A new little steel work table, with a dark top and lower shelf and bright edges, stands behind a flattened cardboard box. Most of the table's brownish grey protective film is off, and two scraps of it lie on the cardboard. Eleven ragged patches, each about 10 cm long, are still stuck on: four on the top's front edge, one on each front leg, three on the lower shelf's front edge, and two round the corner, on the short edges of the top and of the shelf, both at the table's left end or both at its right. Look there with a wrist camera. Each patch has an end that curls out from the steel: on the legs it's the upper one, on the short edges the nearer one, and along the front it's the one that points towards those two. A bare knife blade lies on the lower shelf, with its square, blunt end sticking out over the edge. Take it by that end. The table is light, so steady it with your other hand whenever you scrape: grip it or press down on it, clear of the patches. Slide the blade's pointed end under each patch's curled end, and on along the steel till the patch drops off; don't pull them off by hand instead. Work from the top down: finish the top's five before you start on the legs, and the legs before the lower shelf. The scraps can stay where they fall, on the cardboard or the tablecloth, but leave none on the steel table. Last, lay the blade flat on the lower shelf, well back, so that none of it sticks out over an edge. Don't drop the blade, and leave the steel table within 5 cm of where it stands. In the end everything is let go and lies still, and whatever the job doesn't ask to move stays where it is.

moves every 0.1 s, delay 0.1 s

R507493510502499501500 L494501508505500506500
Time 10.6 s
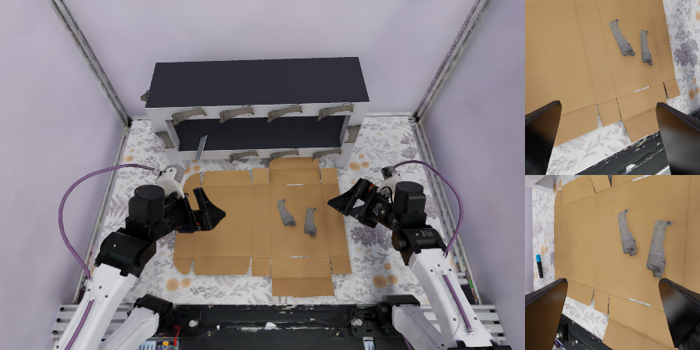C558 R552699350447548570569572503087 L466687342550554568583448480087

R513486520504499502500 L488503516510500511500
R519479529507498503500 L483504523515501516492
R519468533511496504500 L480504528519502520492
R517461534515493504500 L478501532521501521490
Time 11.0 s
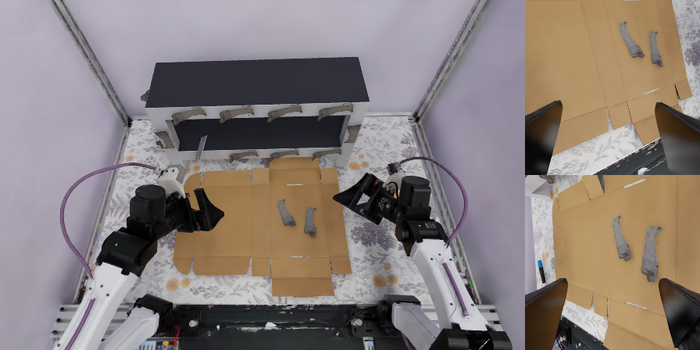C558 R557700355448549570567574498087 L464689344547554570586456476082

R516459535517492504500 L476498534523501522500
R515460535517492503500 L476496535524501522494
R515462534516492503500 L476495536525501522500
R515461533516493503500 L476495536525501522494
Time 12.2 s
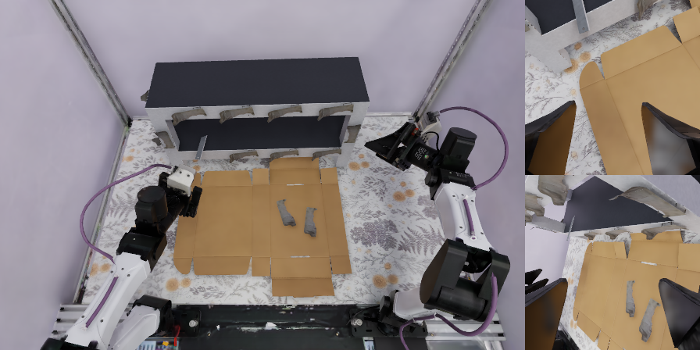C558 R577678385438523575557579522087 L447697367525534590591524465059

R510472519510495502500 L485480524521501515500
R508474516510496502500 L487479521520501514500
R510473518510496502500 L486483521519501513500
R509478514508497501500 L488486517516500511500
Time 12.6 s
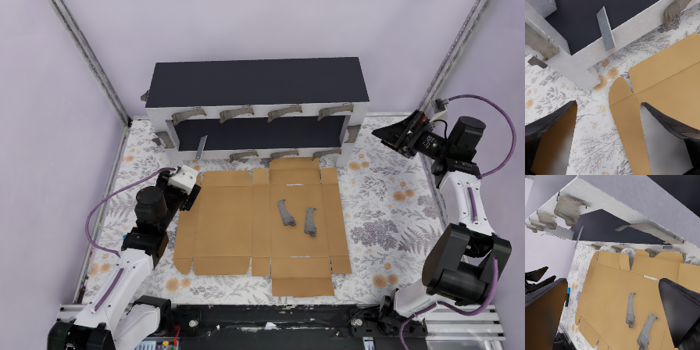C558 R581673391436516575554579529087 L443696373522524594586541469058

R508480512507497501500 L490485515515501510492
R506480510507497501500 L492483513514501509492
R506481509507498500500 L492484512513501508494
R506483509507498500500 L493487511512501507500
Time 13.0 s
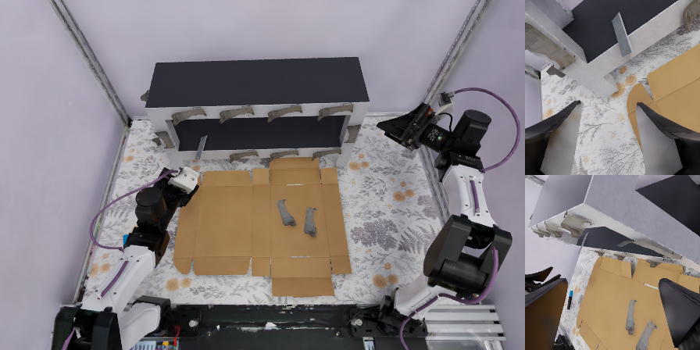C558 R583671395434513574551580532087 L441696377521518596582550473050

R506484508506498500500 L494488510511501507500
R506484509506498500500 L494488509511501507500
R506484509506498500500 L494488509510501507500
R504486507506499499500 L495487507509501505500
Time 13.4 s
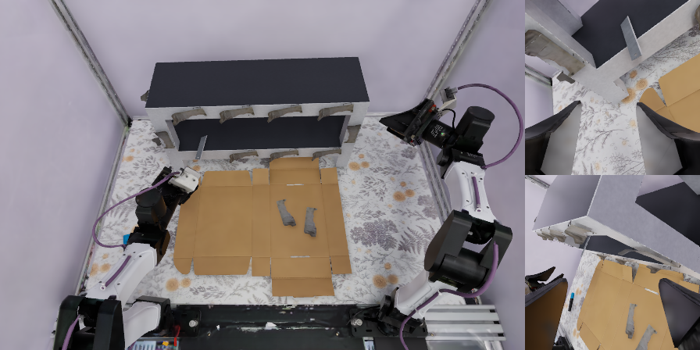C558 R585669397434510574550580534087 L439696379520514597579556476050

R503488504505499499500 L496488505508501504500
R501489502505499499500 L497488503506501503500
R501489502505499499500 L498490502505501502500
R501490502504499499500 L498491502504501502500
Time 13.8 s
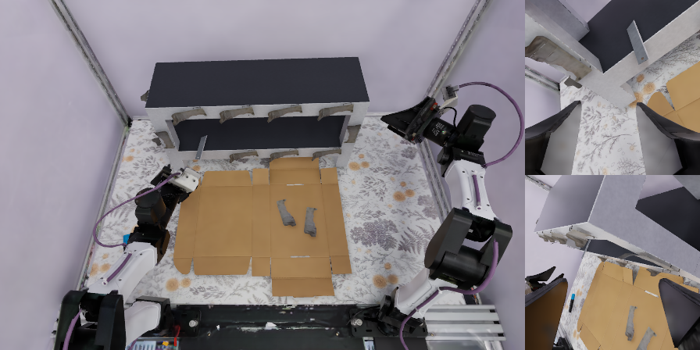C558 R585668398434509574550580535087 L439695380520511597578559477050

R501491502504499499500 L498492502504501501500
R502492501503499499500 L498492502504500501500
R502494501 L499494501503500501500
R501497501 L500497500
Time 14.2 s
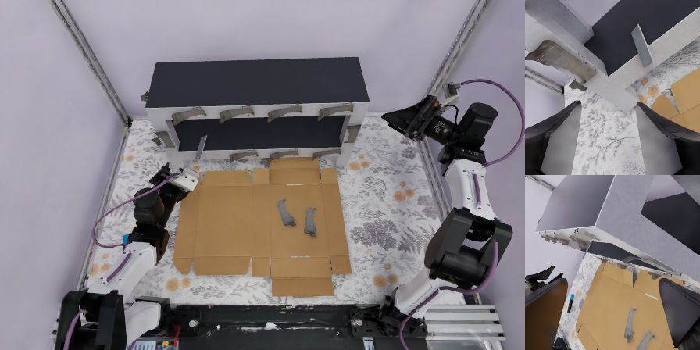C558 R585666398433507574550578537087 L438693381521508598577560479050

hold
hold
L500502500
hold
L500502500
L500502500
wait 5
R498502510495498505500 L503506505502501507500
R496504521490496511500 L505511510505502514500
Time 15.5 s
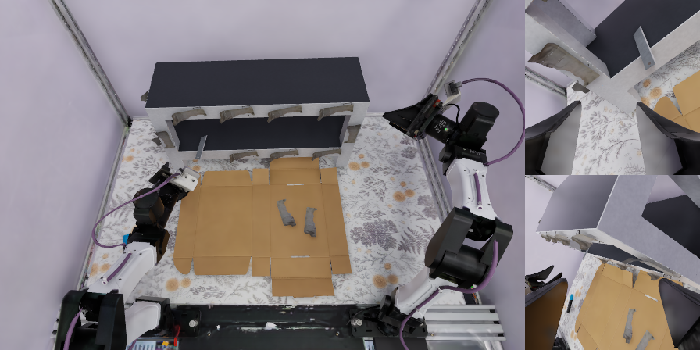C558 R586665398433507574550578538087 L438693381521507598576561479050

R494506531485494516500 L507516514507503521494
R490510533481493519500 L507513516510504525494
R485508532480492521500 L509504516513505527492
R482503530480491521500 L509498517515505527500
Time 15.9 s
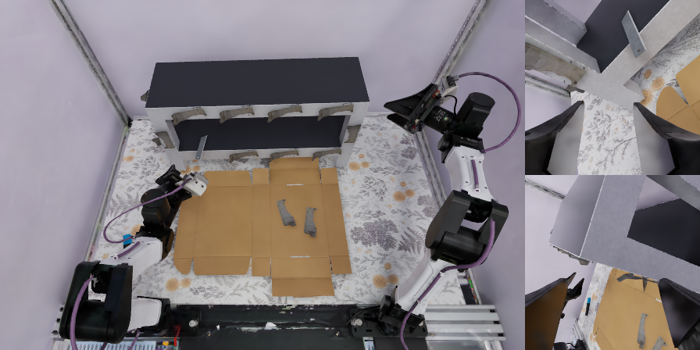C558 R588668409430507571538588529087 L439703384522511597564573477044

R483501529481491521500 L510497517516505527494
R484500529481491521500 L511498517516505528500
R483501530481491521500 L511499517516505528495
R482501531481491521500 L511497518516505528500
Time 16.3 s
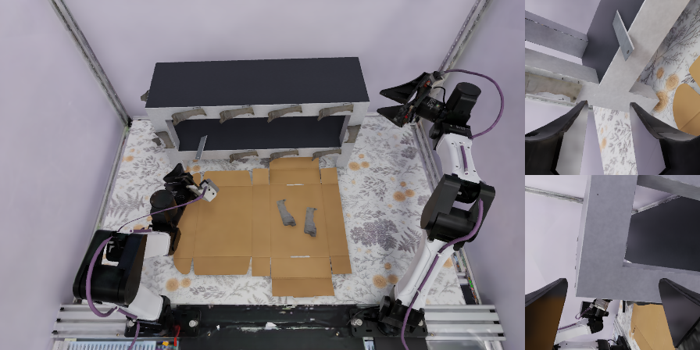C558 R585670420424505565518597514087 L441709389525510596542589480037

R478499527485492516500 L511494519517505527495
R475498521489494512500 L512491521518505527500
R472495516494496507500 L515488525518506525495
R471493513497497504500 L516486527517506523500
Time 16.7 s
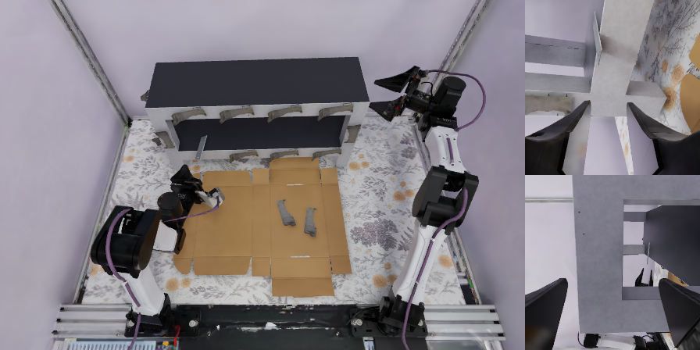C558 R582672429420502560502600499087 L442716393526510596517597486032

R477494510 L515483522514505516500
R480498511 L514481521511504510500
R483502512 L514482520508503505500
R483504514 L514485521507503502500
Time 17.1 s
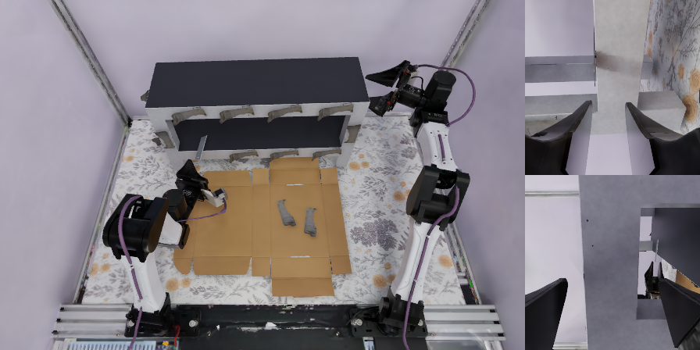C558 R576669431418500557500600500087 L444716398528506596501600494030

R485505511498502501500 L512489516505502501500
R487505509497502501500 L510494513503502501500
R490504507497502501500 L510492512503502500500
R492504506498502501500 L510491515503502500500
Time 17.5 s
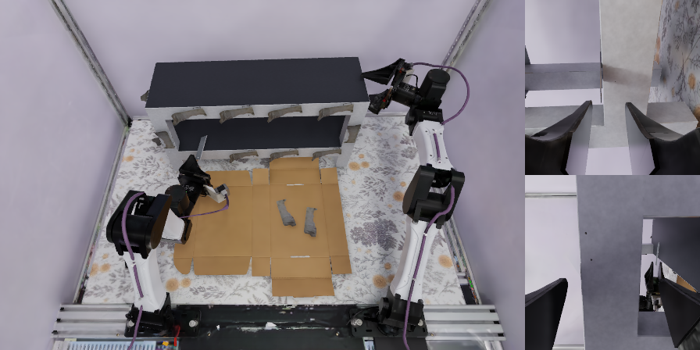C558 R573669433418500557500600500087 L446715402529503596500600496030

R492504506 L511492516
R491504506 L511494515
R491505506 L511496513
R491504506 L509498510
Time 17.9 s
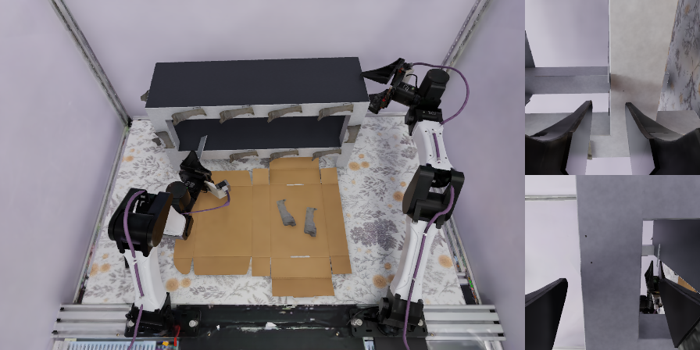C558 R573669434418500558499600499087 L447714405530501595500600499030

R492503505 L508499508
R493502504 L507498506
R493502504 L507497506
R493502504 L507497506
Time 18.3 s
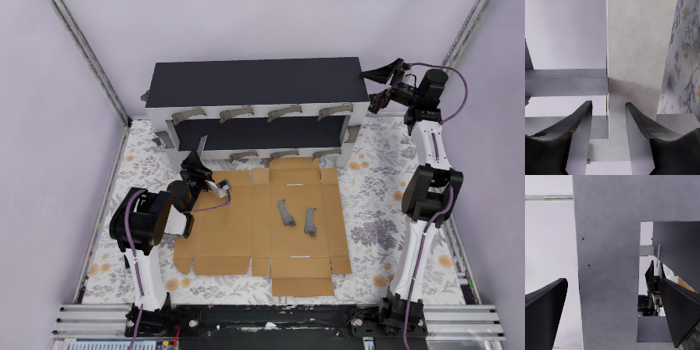C558 R572669434418500558499600499087 L447714406530501595500600499030

R493502503 L507496506
R495502502 L506497505
R499502501 L504499503
R502502501 L501501501
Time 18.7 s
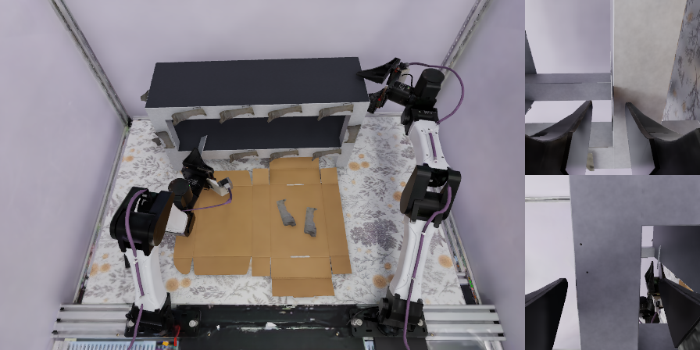C558 R570669435419500558499600499087 L449713407531501595500600499030

R502502500
R502502500
R502502500
R502502500
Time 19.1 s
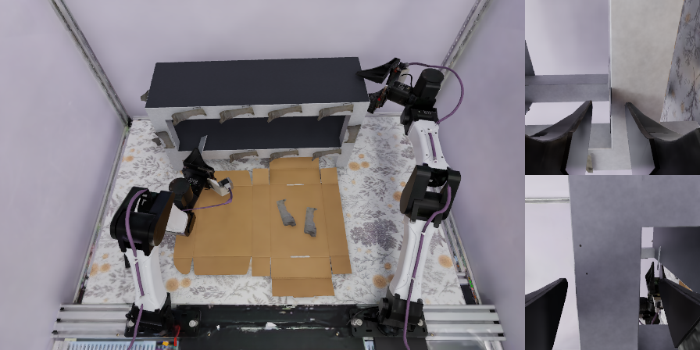C558 R570669435419500558499600499087 L449713407531502595500600498030

R502502500
R502502500
R502502500
R502501500
R502501500499500500460 L500499500500499500470
R501501500500500500460 L500499500500499500470
R501500499500500500460 L500499500500499500481
R500505499499499500460
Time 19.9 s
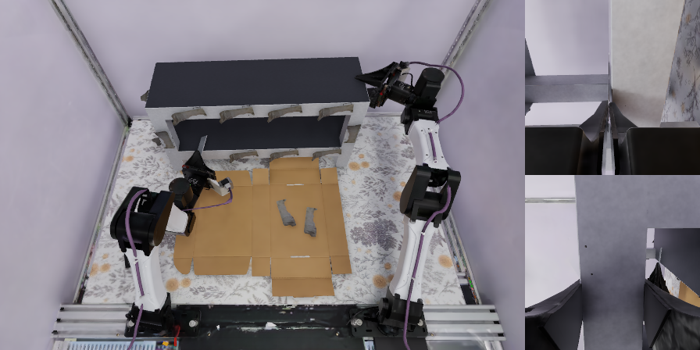C558 R570668435419499559499600500050 L449713407531501595500600499001

R500505499499499500460
R500505499499499500460
R500505499
R500505499 L500494494
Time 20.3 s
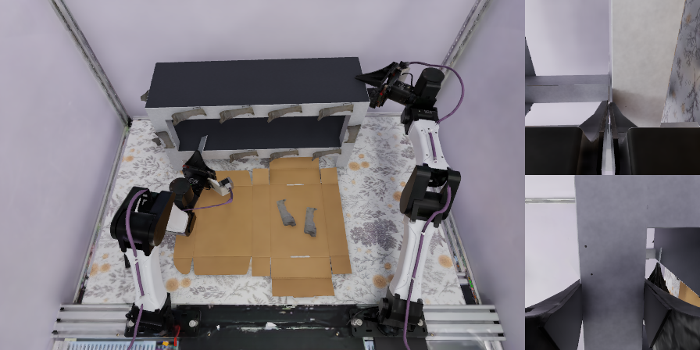C558 R570669435419499559499600500050 L449713407531501595500600499001

R499505499 L500488489
R499505500 L500481477497500493499
R500505500 L499474466496501486499
R500505500 L498470459494500479499
